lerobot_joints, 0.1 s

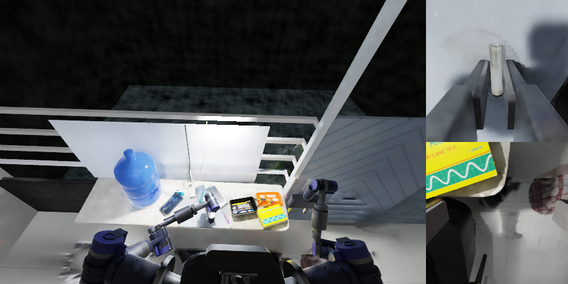R joints 117 -69 -67 -105 12 138 -5, 414 -475 216, -1 0 -100, 1 -100 0, 90. L joints 51 96 -41 -63 -26 93 9, 436 92 19, 0 1 -100, -94 -33 0, 11. Camera -116 64 1354, 70 1 -71, 3 -100 1
{"right_j1.pos": 117.3, "right_j2.pos": -69.3, "right_j3.pos": -67.4, "right_j4.pos": -104.6, "right_j5.pos": 12.4, "right_j6.pos": 138.2, "right_j7.pos": -5.0, "right_grip.pos": 100, "left_j1.pos": 51.0, "left_j2.pos": 96.4, "left_j3.pos": -41.0, "left_j4.pos": -63.3, "left_j5.pos": -25.7, "left_j6.pos": 93.1, "left_j7.pos": 8.7, "left_grip.pos": 12}

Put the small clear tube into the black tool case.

{"right_j1.pos": 117.3, "right_j2.pos": -69.3, "right_j3.pos": -67.4, "right_j4.pos": -104.6, "right_j5.pos": 12.4, "right_j6.pos": 138.2, "right_j7.pos": -5.0, "right_grip.pos": 100, "left_j1.pos": 50.8, "left_j2.pos": 96.3, "left_j3.pos": -41.2, "left_j4.pos": -64.2, "left_j5.pos": -25.8, "left_j6.pos": 94.0, "left_j7.pos": 8.5, "left_grip.pos": 6}
